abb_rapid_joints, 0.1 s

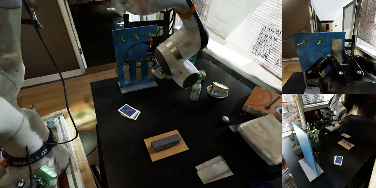R joints -14 27 11 -121 94 100 33, 595 216 310, 23 97 -1, 97 -23 0, 31. Camera 160 -400 626, 37 66 -65, 86 -51 -2
MoveAbsJ [-14.1,27.1,11.0,-120.9,94.1,99.6,32.9], vmax, fine, tool0;
g_MoveTo 31.3;

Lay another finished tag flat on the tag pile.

MoveAbsJ [-15.8,27.5,8.4,-117.9,84.6,97.5,31.6], vmax, fine, tool0;
g_MoveTo 0.5;
